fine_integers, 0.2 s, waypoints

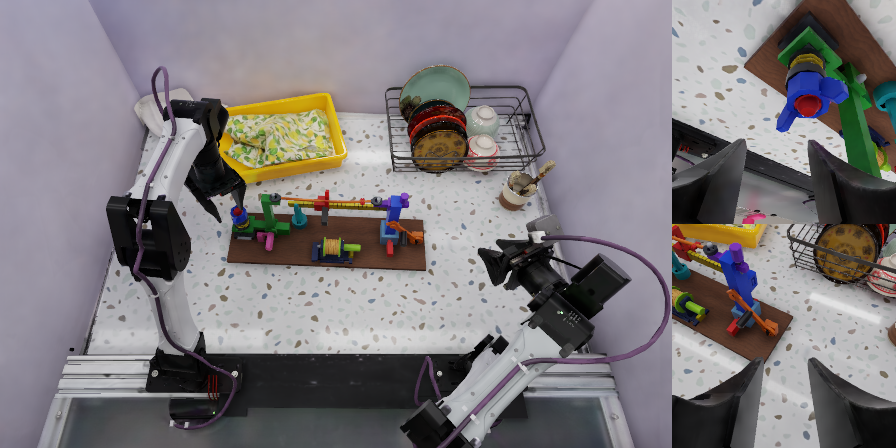R 194 -294 245, 88 42 -22, 44 -90 1, 36. L 330 247 152, -10 4 -99, 64 -77 -9, 50. Camera -159 8 966, 49 -1 -87, 0 -100 1
19412,-29406,24536,-21999,-5179,-17716,3556,33016,24715,15190,-28882,-10455,1209,5033

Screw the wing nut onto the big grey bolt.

19411,-29397,24543,-21988,-5175,-17704,3650,35220,23734,15299,-29478,-10819,146,5069
